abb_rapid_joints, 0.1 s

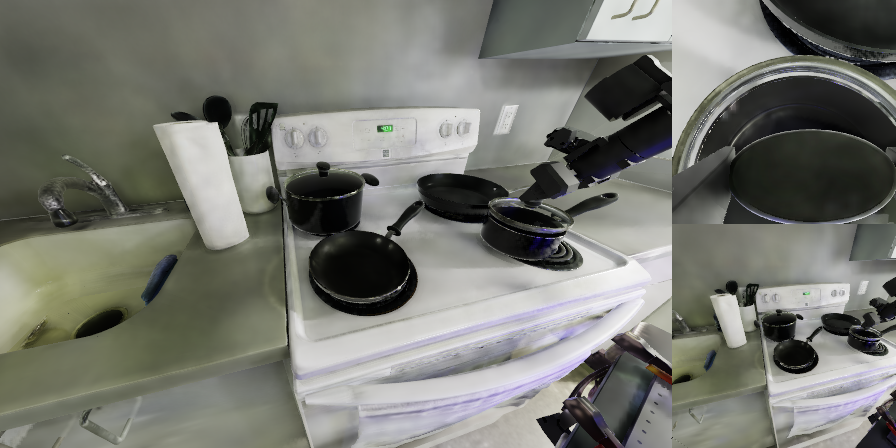R joints 11 97 100 -57 1 0, 426 77 145, 58 9 -81, 17 -99 0, 59. Camera 121 586 340, 83 -19 -53, -24 -97 -2
MoveAbsJ [10.5,96.7,99.6,-57.2,0.7,0.5], vmax, fine, tool0;
g_MoveTo 59.0;

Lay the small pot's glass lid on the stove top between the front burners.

MoveAbsJ [13.5,100.0,109.8,-63.7,0.6,0.0], vmax, fine, tool0;
g_MoveTo 18.7;
